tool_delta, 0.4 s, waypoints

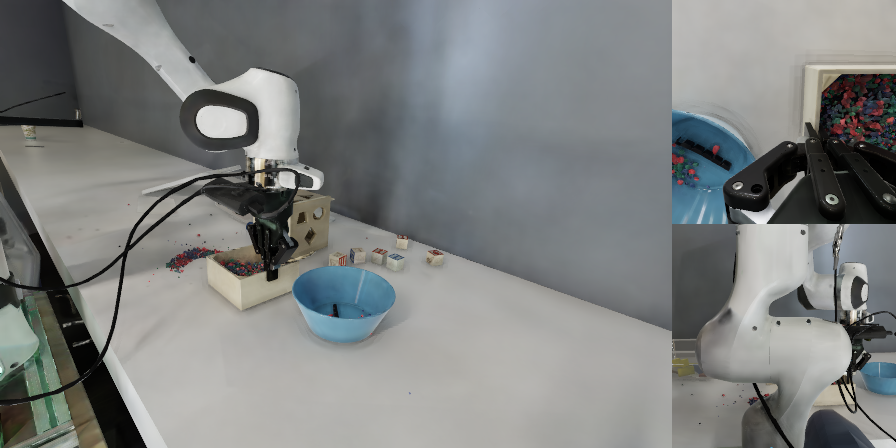R -103 302 573, 0 100 -1, -69 1 72, 6. Camera 359, 2 33 95, 100 -6 0

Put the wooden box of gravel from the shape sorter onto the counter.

R499500503499500499494
